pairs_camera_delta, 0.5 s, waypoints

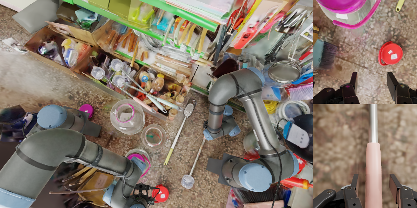R 406 214 1465, -18 57 80, -90 -42 10, 46. L -79 516 1036, 0 24 97, 100 6 -1, 46. Camera 1509, 0 -24 -97

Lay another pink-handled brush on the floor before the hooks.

R: position x=-42 y=-62 z=-155 rotation rx=-1.3 ry=+4.4 rz=+11.1 grip=+1 | L: position x=+0 y=+0 z=+0
